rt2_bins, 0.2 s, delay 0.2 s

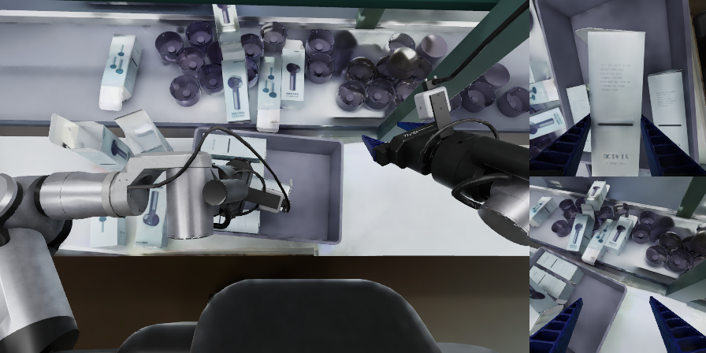R 409 -246 318, 64 35 -69, 39 -92 -10, 86. L 320 32 186, 21 -31 -93, -92 27 -30, 61. Camera 167 11 884, 25 -3 -97, 0 -100 3

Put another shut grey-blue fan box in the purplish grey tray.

0 130 110 125 122 117 115 43 127 139 126 130 145 136 113
